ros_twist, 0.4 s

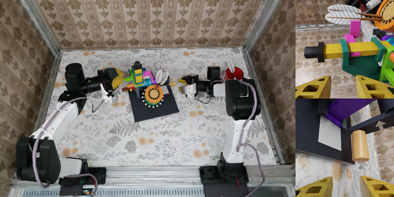R 445 -152 52, 35 86 -38, 60 11 79, 30. L 339 123 278, 41 -90 -15, -6 14 -99, 26. Camera -161 0 965, 50 2 -87, 0 -100 -2

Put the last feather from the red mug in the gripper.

right_twist: {linear: {x: 0.026, y: -0.046, z: -0.002}, angular: {x: -0.10, y: 0.36, z: -0.37}}
right_gripper: {position: 0.036}
left_twist: {linear: {x: 0.000, y: 0.000, z: 0.000}, angular: {x: 0.00, y: 0.00, z: 0.00}}
left_gripper: {position: 0.026}
